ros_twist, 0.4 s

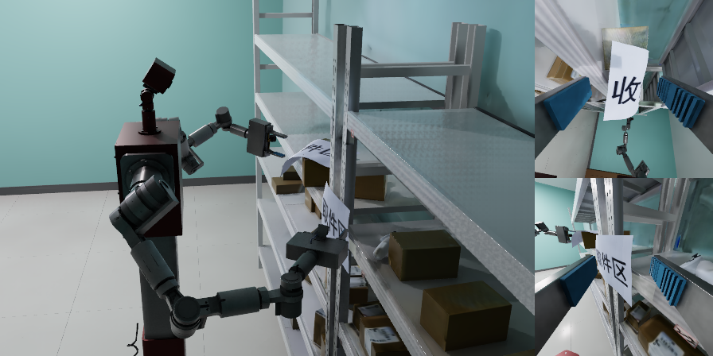R 489 -276 59, 53 85 0, 85 -53 0, 61. L 462 522 70, 71 -69 -12, 9 -8 99, 74. Base. Head 0 34. Camera 127 -1743 768, 11 93 -34, 99 -12 0

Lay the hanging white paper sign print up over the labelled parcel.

right_twist: {linear: {x: 0.041, y: 0.057, z: -0.006}, angular: {x: 0.00, y: 0.01, z: 0.07}}
right_gripper: {position: 0.050}
left_twist: {linear: {x: 0.000, y: 0.000, z: 0.000}, angular: {x: 0.00, y: 0.00, z: 0.00}}
left_gripper: {position: 0.074}
cmd_vel: {linear: {x: 0.000, y: 0.000}, angular: {z: -0.005}}
head: {pan: 0.00, tilt: 0.00}
